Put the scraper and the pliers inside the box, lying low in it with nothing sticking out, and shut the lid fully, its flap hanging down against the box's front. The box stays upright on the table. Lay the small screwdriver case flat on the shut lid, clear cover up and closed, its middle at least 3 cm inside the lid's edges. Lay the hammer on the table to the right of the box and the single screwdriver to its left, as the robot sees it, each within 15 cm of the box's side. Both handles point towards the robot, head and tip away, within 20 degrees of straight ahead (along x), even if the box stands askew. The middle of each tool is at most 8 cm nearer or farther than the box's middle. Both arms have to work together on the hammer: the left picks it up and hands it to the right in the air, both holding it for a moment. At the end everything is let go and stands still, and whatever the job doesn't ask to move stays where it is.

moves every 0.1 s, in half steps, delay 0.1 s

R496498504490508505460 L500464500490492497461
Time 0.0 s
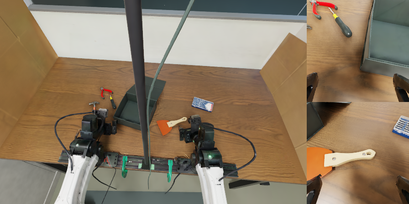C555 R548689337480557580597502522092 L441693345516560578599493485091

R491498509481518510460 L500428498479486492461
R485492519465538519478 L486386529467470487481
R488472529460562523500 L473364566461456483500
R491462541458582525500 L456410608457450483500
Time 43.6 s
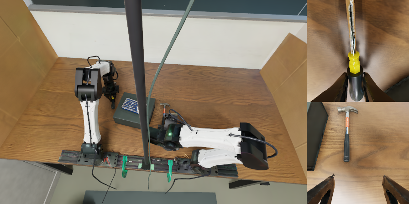C555 R522682330511574566599498486059 L437708389502596473599501510017

L498470494
L493444489502504500490
L493446491
L494450504508502501490
L495456510512500501490
L495458512512500501490
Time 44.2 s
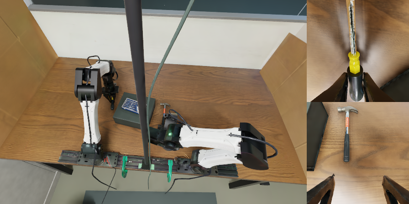C555 R522682330511574566599498486059 L437706386502595469600501508017

L497460512512500501490
L497460512512500501490
L497466510510500501490
L496478506
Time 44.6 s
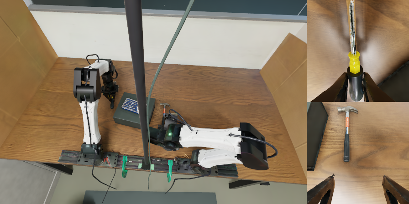C555 R522682330511574566599498486059 L437702387502596473600500508017

L496492504
hold
hold
hold
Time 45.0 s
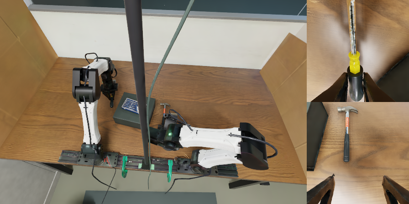C555 R522683330511574566599498486059 L436701387502597474600500508017

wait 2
L490502479500504500490
L482504455498510500490
L469506418498518500490
L462508397498524500490
L462518397496526500490
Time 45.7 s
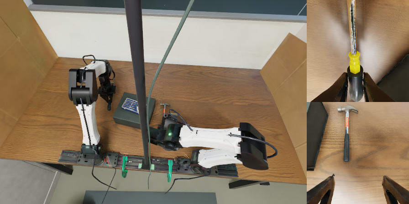C555 R522683330511574566599498486059 L431700376500597474600500501017

L465530409496526500490
L479546439496520498490
L491552461494512498490
L498540478494508498490
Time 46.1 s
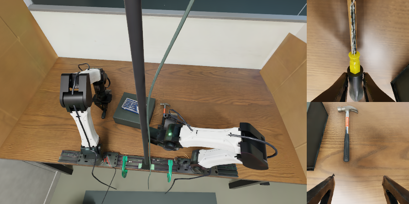C555 R522683330511575566599498486059 L428704369498597476600500492017

L500528480492504501490
L500524478492502501490
L502524480492500501490
L502524480492500499490
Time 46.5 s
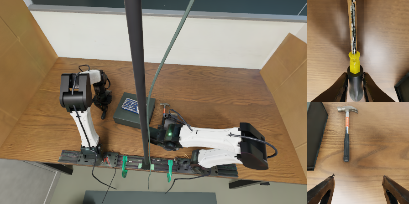C555 R522683330511575566599498486059 L427705369498597476600500492017

L502524480492500499490
L503520482492500499490
L503516488494500498490
L501512492
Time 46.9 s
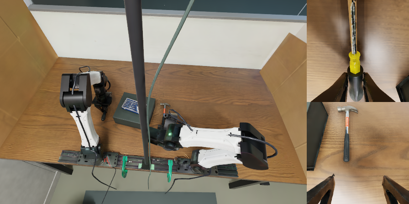C555 R522683330511575566599498486059 L428707367498597474600500491017

L502508496
hold
hold
hold
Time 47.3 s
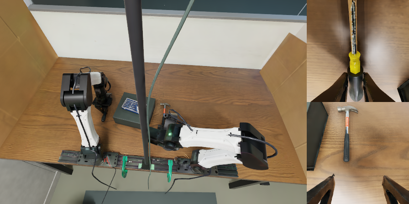C555 R522683330511575566599498486059 L428708366498596473600500491017

hold
L502500500500500500540
L502500500500500500540
L500464502502500500532
L498428502504500502506
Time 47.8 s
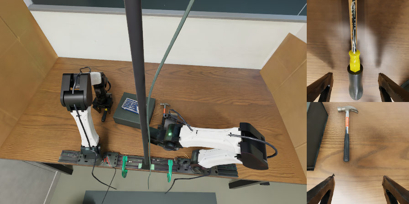C555 R522683330511575566599498486059 L428707365498595470600500491058

L478390482529500506500
L458362473561500511500
L448366454567500515500
L448394446560502517500
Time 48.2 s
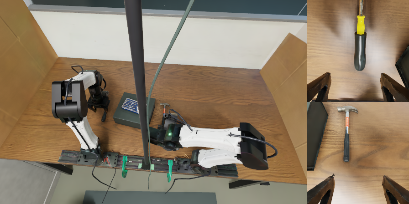C555 R522683330511575566599498486059 L423690359496600492600504494059

L465446465533504513500
L480476481513504509500
L490492497504504506500
L492494499
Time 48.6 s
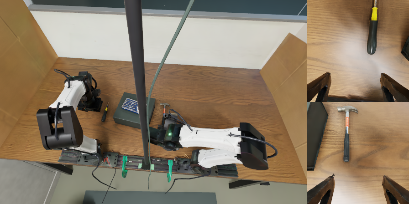C555 R522683330511575566599498486059 L420684354492600505599509493059

L492494499
L492492501
L494492500
L496492500
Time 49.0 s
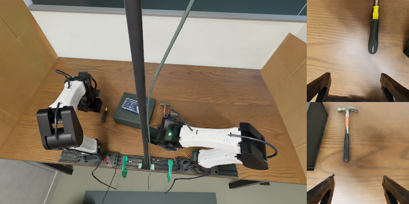C555 R522683330511575566599498486059 L419684354490599506599510492059

L498494500
hold
hold
hold
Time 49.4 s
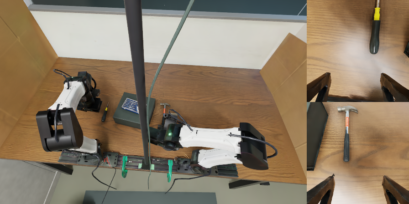C555 R522683330511575566599498486059 L419683354490599507599511493059

hold
hold
hold
hold
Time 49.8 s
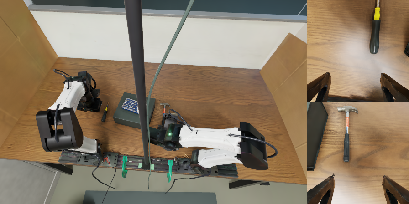C555 R522683330511575566599498486059 L419683354490599507599511493059

hold
hold
hold
hold
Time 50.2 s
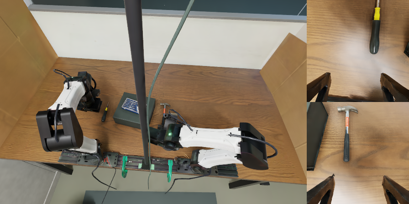C555 R522683330511575566599498486059 L419683354490599507599511493059

hold
hold
hold
hold
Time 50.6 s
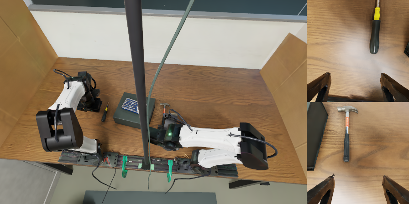C555 R522683330511575566599498486059 L419683354490599507599511493059

done
